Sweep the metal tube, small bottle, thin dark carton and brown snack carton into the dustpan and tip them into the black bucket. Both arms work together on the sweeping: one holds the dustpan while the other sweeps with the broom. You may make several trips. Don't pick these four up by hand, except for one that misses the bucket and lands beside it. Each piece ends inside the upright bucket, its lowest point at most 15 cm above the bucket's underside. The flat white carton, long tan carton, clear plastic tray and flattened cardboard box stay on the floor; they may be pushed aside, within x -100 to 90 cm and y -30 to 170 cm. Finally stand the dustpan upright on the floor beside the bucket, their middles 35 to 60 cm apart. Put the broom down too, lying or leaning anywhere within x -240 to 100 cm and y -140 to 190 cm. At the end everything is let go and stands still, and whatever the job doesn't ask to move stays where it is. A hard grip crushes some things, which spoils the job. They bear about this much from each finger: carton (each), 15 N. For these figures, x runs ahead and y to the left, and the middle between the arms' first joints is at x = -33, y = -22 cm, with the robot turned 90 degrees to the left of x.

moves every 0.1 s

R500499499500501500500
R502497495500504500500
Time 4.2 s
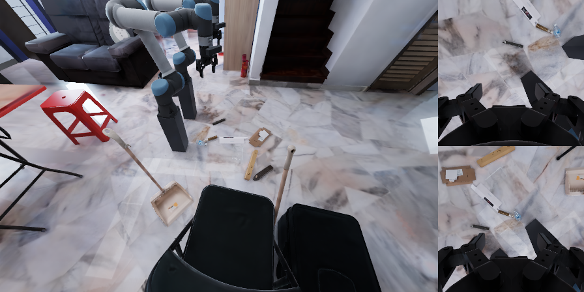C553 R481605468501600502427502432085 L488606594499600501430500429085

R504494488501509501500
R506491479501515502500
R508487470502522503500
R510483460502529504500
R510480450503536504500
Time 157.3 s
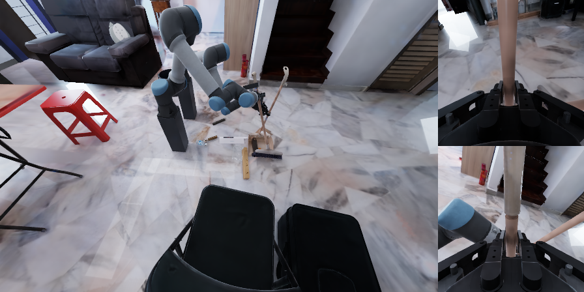C553 R566638468543540581587460473018 L605691483585550483470518406016

R504481489501505499490 L500488500
R504479486501505499490 L500486501499500501490
R503479484501504500490 L501484501
R502480482501504500490 L501483502
R502480481501503500490 L502482502497500500490
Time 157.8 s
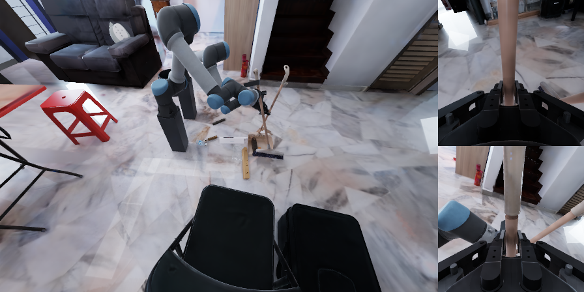C553 R567632465547539579586460469018 L605689484584551482470517406016

R502480480501503500490 L502482502
R502481481 L502482502497500500490
R502481480 L501482503496500500490
R502482480 L501482503496500500490
R501482478 L501483504495500500490
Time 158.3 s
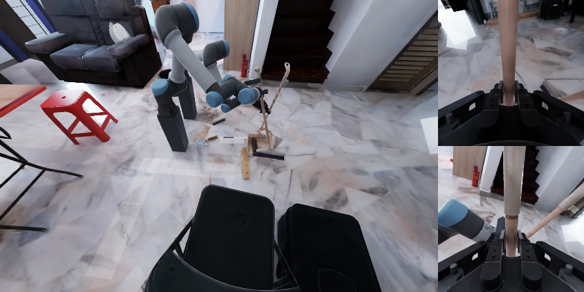C553 R567627460548538579586460467018 L605687484584551481470515406016

R501482478 L502483504495500500490
R500482477 L502482504495500500490
R500482477 L502482504495499500490
R500482477500501499490 L502482504495499500490
R500483477 L502482504495499500490
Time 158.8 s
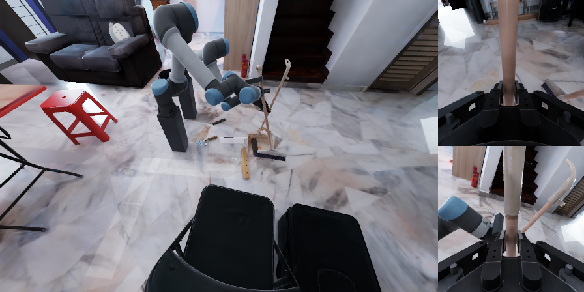C553 R567623455549538579585460466018 L605684486583551479470511405016

R500483477 L502482504494500500490
R500483476 L502481505494500500490
R500483476 L502481505494500500490
R499483476 L502480505494500500490
R499483476501501500490 L502480505494500500490
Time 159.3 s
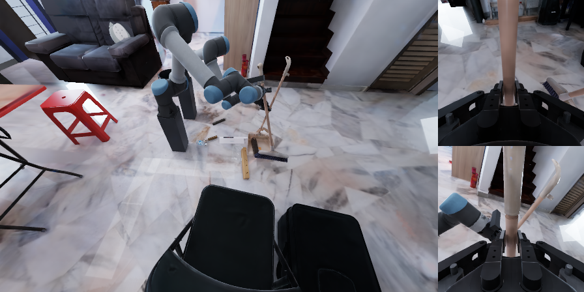C553 R567618449549537579585460466018 L605682487583551477470506405016

R499483476 L501480505494500500490
R499483477 L501480506493499500490
R500483477 L501480506493499500490
R499474462 L502470511488500503490
R498464447502500500490 L502460517484500506490
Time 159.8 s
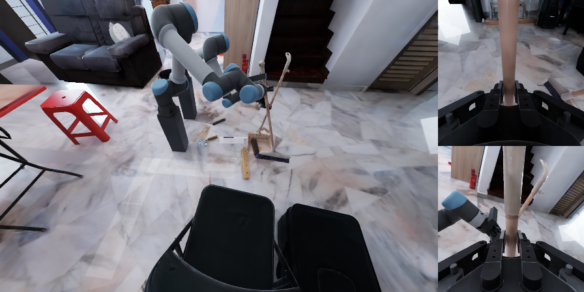C553 R567612442550536579585460465018 L605678489582551474470499405016

R497455433 L502449522478501508490
R496449424503500500490 L502442527475501510490
R497460439 L501452522480501508490
R496461442503500500490 L501452522480501507490
R496463445 L501453521480501507490
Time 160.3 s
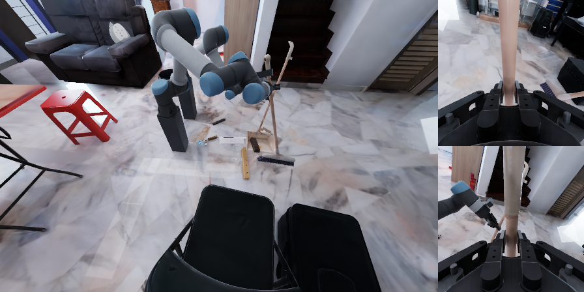C553 R566599424549534580585461464018 L605666495577551462470476408016

R497469454 L501460518483501505490
R498475462502500500490 L501465515486501504490
R498485473 L501473510490501502490
R499492483 L501480506494501501490
R499497489 L501485503496500500490
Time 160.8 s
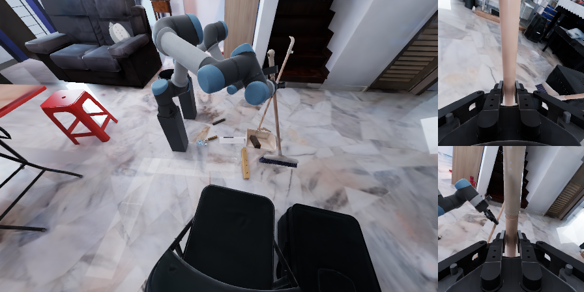C553 R566591414549533580585461464018 L605659499574550455470464412016

R499500493 L500488502
R500501495 L500489501
R500502495 L500490501
R500502496 L501491501
R500502497 L501493501
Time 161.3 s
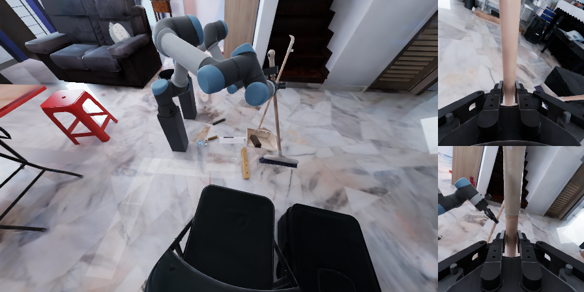C553 R566591413549533581585462464018 L605657500574549454471462412016

R500501498 L501495500
L500498500
hold
hold
L500502500
L500502500
L500502500
L500502500
L500502500
L500502500
L500502500
L500502500
L500502500
L500502500
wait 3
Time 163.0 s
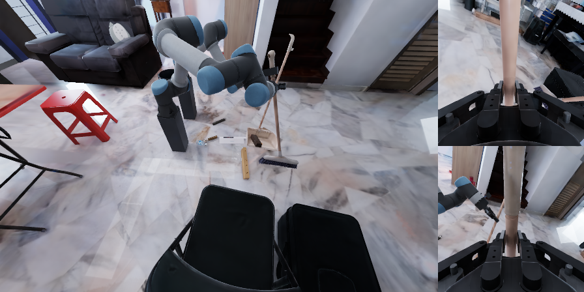C553 R566592412550533580585462463018 L605656500575548454471462412016

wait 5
L501499506
L505496526501500500490
L510491557503499501490
L513484596504497501490
L512477636505496502490
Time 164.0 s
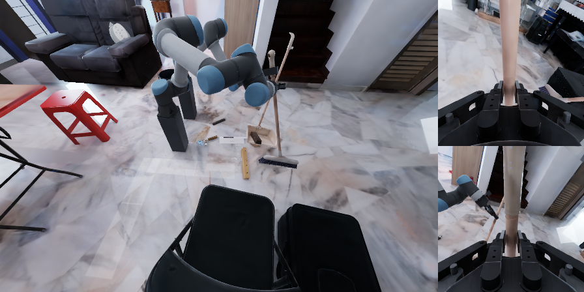C553 R566592413549533581585462463018 L607655511575550456472464411016

L509479617504497501490
L501475644505496502490
L498480608503497501490
L487476639504496502490
L487481608503497501490
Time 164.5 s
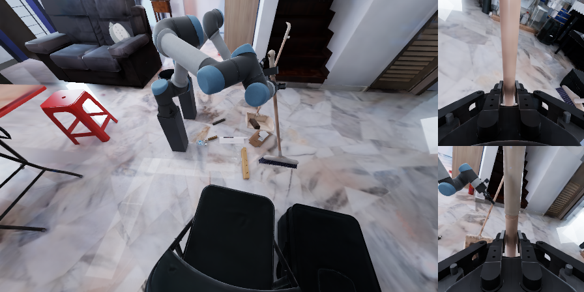C553 R566592413549533581585462463018 L608650550575553461476467409016

L473476643503496501490
L476480611502497501490
L457475644503496501490
L463480611502496501490
L440475641502495501490
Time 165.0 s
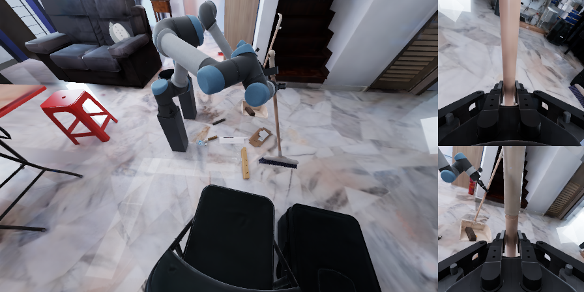C553 R566592413549533581585462463018 L600644588576555466480470407016

L450480608502496501490
L424476633502495501490
L438481600501496500490
L412478620501495500490
L429482590500496500490
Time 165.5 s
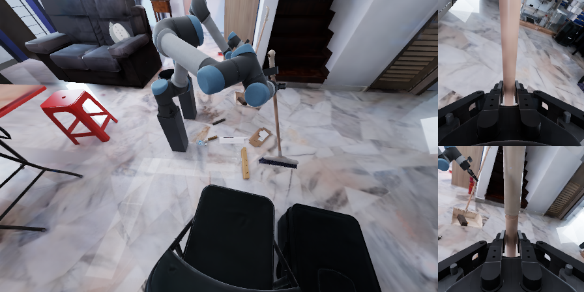C553 R566592413549533581585462463018 L580638623577556470485471405016

L404479604500495499490
L424484577500496499490
L399481586500495498490
L421485563500496498490
L400483568500495498490
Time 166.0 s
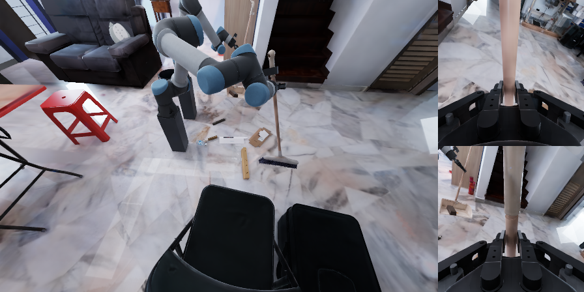C553 R566592413549533581585462463018 L555634649579555474489471405016

L385482566500494497490
L404485551500495497490
L396485546500495496490
L398486537500494496490
L400487530500494496490
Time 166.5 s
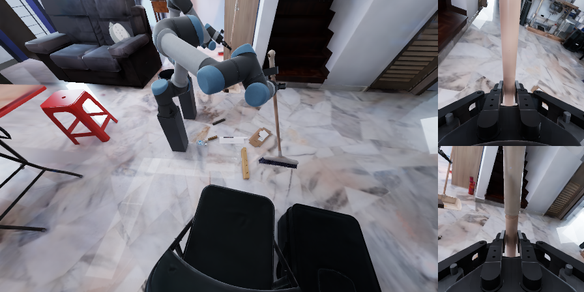C553 R566592413549533581585462463018 L525629666582553479494472404016

L411489522500495496490
L431491514500496497490
L454494507500498498490
L473496503
L485497500
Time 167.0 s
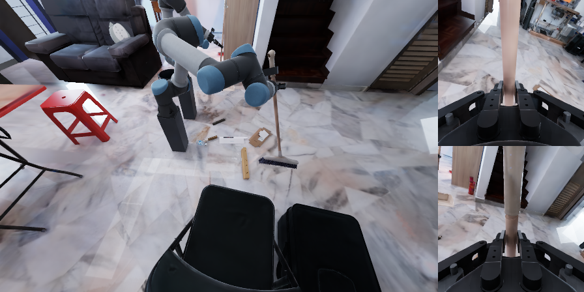C553 R566592413549533581585462463018 L506627670585550482496472404016

L492498499
L496499499
L497499498
L498499499
hold
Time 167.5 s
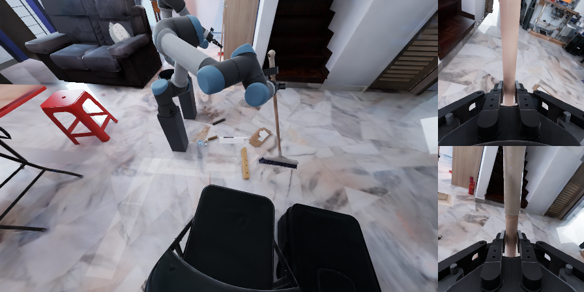C553 R566592413549533581585462463018 L504627670585550482496472404016

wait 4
L499500502500499500490
L493499509500497500490
L482498520500494500490
L469496533500490500490
L454494546500486500490
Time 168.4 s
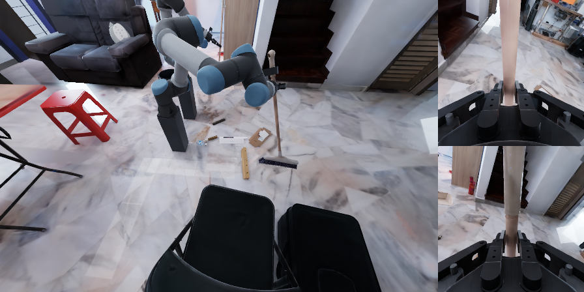C553 R566592413549533581585462463018 L500626674585550486500472404016

L438492557500481500490
L421490565500478500490
L405488569500474500490
L389487570499471500490
L411490553499477500490
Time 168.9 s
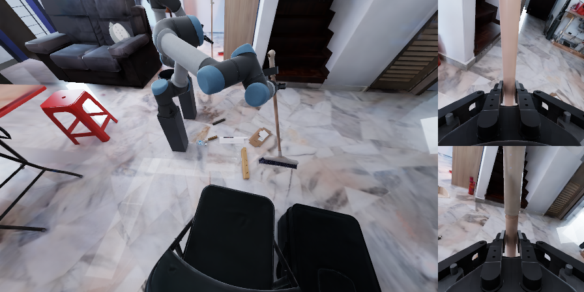C553 R566592413549533581585462463018 L477623693586550506523472407016

L400489550499475500490
L388488545500473500490
L369486542500469500490
L393489531500475500490
L382488524500472500490
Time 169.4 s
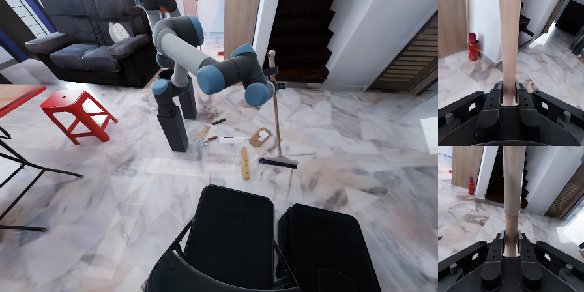C553 R566592413549533581585462463018 L443619707581550529548472417016

L374487514499470500490
L399490508499476500490
L386488501499473500490
L378487491500471500490
L366486480500468500490
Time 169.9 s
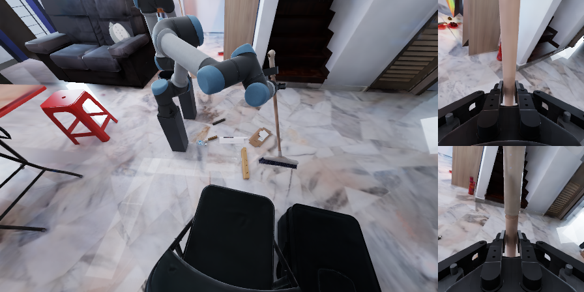C553 R566592413549533581585462463018 L409616709570551551569471434016

L393489481500474500490
L392489471500473499490
L394489463500473499490
L391488453500471499490
L392487446500470499490
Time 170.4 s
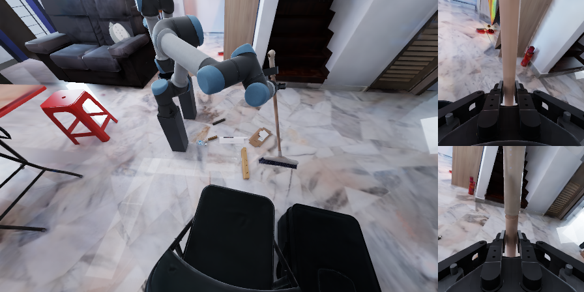C553 R566592413549533581585462463018 L375612700552550569585471457016

L400488441500470499490
L411488440500472499490
L424490442500475500490
L439492448500479500490
L453494457500484500490
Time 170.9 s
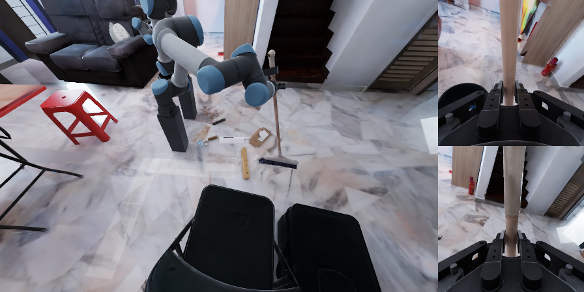C553 R566592413549533581585462463018 L349609683531550581594470482016

L467495468500488500490
L480497479500493500490
L489498488500496500490
L494499494
L497500498
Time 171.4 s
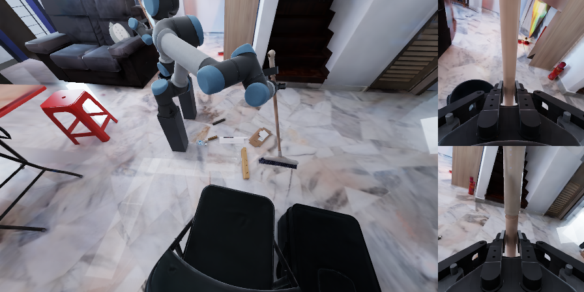C553 R566592413549533581585462463018 L343608676525550583595470489016

hold
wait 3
L492499504500499501490
L470496514500496504490
L438493528500492508490
L401492543501487513490
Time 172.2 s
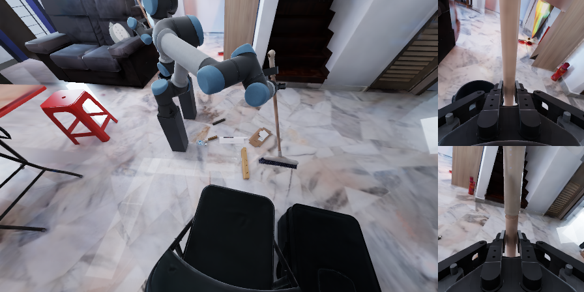C553 R566592413549533581585462463018 L336607679521551583596472492016

L367494554501483517490
L387496545501485515490
L372501547502483517490
L364508546502481517490
L391507535502485514490
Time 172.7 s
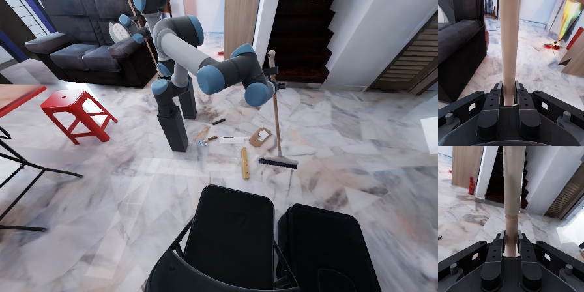C553 R566592413549533581585462463018 L300607693499552586599488508016

L387512533502484514490
L397514528502485513490
L414513522502488510490
L438509515502491508490
L462506509501494505490
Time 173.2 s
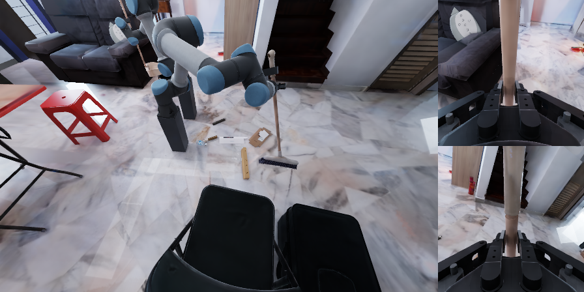C553 R566592413549533581585462463018 L272611700481549585598500522016

L479503505501497503490
L489501503
L494499501
L497499501
L498499500
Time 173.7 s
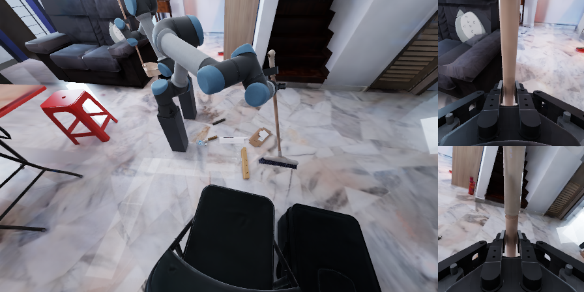C553 R566592413549533581585462463018 L268611701479549585597501523016

hold
hold
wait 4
L504499503499500501490
L514498511498501503490
L530497523496501507490
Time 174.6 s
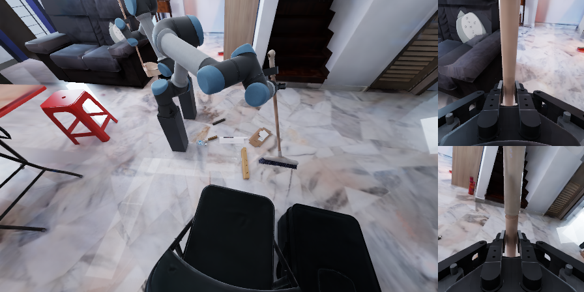C553 R566592413549533581585462463018 L268611702478549585597502524016

L549494535493502512490
L568490545491503518490
L585487549490504523490
L599483547490505526490
L607480541491505529490
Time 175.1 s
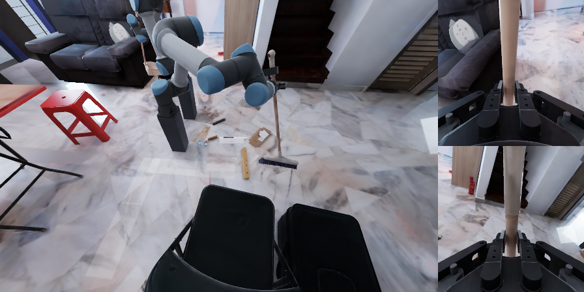C553 R566592413549533581585462463018 L288609715471552581596522520016

L611477531492505530490
L609476520494504530490
L603476509496504529490
L592477499498503527490
L579479493499503524490
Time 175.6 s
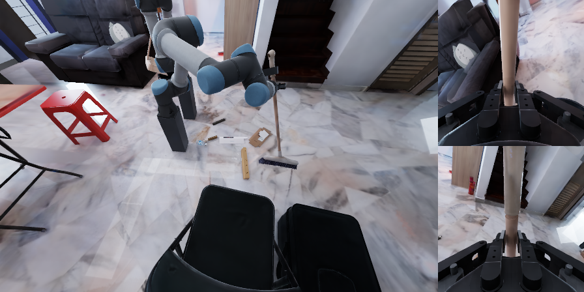C553 R566592413549533581585462463018 L319602722460547579585551513016

L563482489500502520490
L545487489500501514490
L529491492500501509490
L517495494500501505490
L509497497
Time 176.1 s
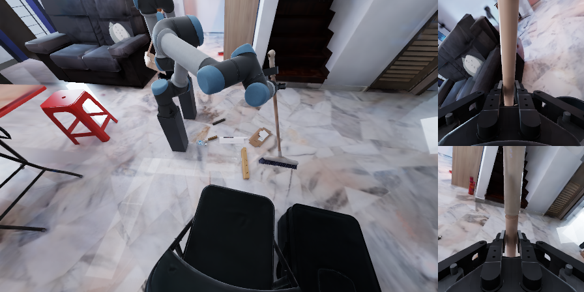C553 R566592413549533581585462463018 L332599720455541579578562512016

L505498498
L503499498
L502499499
hold
hold
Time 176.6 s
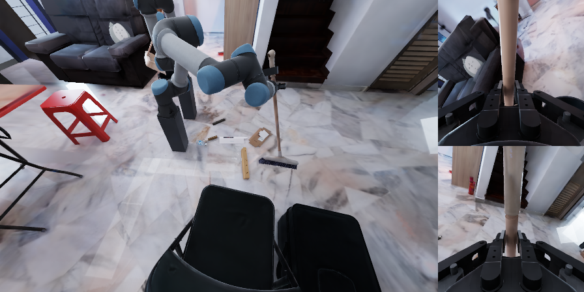C553 R566592413549533581585462463018 L333599719455541579577563512016

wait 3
L507502502500502499490
L530506509499509497490
L564512516498519494490
L604519520497531491490
L644527517495543487490
L623523511495537489490
